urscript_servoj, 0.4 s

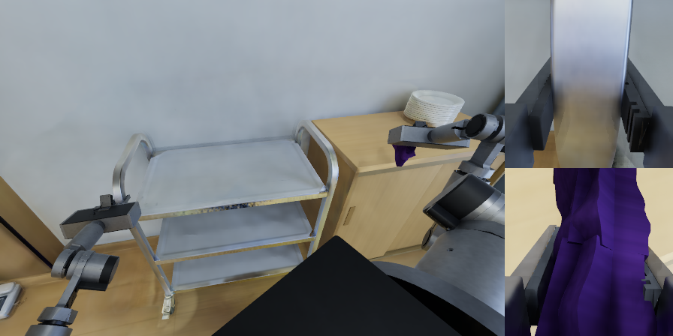R joints 104 -48 -21 -119 23 111 -7, 344 -812 183, 54 -60 -60, -75 -67 -1, 27. L joints -117 -116 120 -62 30 32 -25, 789 9 58, 85 -38 -35, -41 -91 0, 25. Torso joints 410. Base. Head -37 38. Camera 129 -37 569, 64 -47 -61, -59 -81 -1
servoj([1.8145, -0.8354, -0.3750, -2.0701, 0.3973, 1.9291, -0.1224]) # right
rq_move(180) # right
servoj([-2.0456, -2.0241, 2.0915, -1.0869, 0.5237, 0.5571, -0.4342]) # left
rq_move(185) # left
set_torso([0.410])
set_base([0.000, 0.000, 0.0000])
set_head([-0.6429, 0.6622])

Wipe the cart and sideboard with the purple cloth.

servoj([1.7363, -0.8438, -0.0832, -2.2380, 0.6784, 2.3096, -0.2749]) # right
rq_move(255) # right
rq_move(255) # left
set_head([-0.6408, 0.6606])
